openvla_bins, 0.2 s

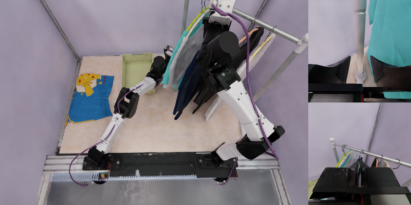R 229 -287 572, 35 -92 19, 91 29 -30, 6. L 159 -298 1047, 68 -71 18, 72 60 -35, 67. Camera 937, -3 -47 -88

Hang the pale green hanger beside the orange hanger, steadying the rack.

132 128 130 130 129 128 0 129 127 128 128 128 128 186
